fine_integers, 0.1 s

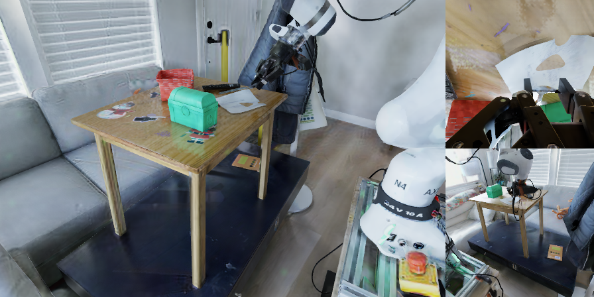R 511 -189 62, 40 52 -75, -78 63 3, 34. Camera 137 678 361, 44 -73 -52, -86 -51 1
51115,-18939,6169,-10570,22359,4298,3409

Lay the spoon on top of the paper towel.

50390,-17328,4668,-11590,21476,4603,25
